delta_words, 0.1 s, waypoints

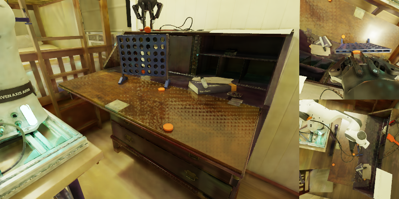R -7 -8 750, 3 100 1, -95 2 32, 30. Camera 269, 0 43 90, 100 1 0

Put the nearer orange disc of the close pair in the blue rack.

R left 2 down 1 tipaway 0 close 30
